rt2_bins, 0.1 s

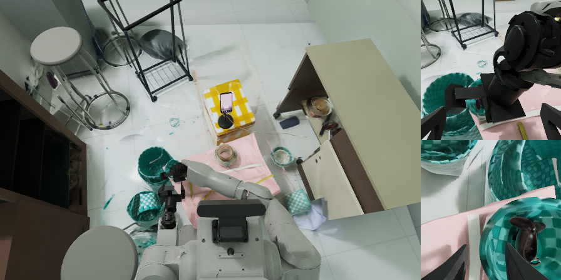R 463 267 62, 2 36 -93, 96 25 12, 37. L 372 252 242, 93 0 -36, -1 -100 -3, 89. Camera 54 50 1511, 41 0 -91, -3 -100 -1

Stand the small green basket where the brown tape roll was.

0 128 129 126 128 128 128 147 128 128 128 128 128 128 4
